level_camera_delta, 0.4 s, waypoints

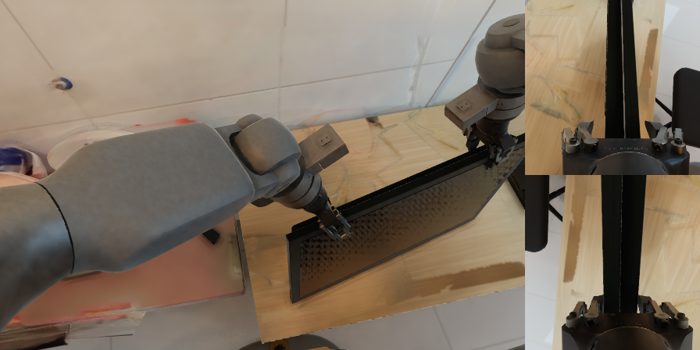R 457 629 362, 35 93 -4, -39 19 90, 44. L 146 627 229, 50 87 3, 39 -19 -90, 74. Camera 927, 0 89 46, 100 0 0

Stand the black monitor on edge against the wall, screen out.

R501500498500500500476 L503505496500500500494
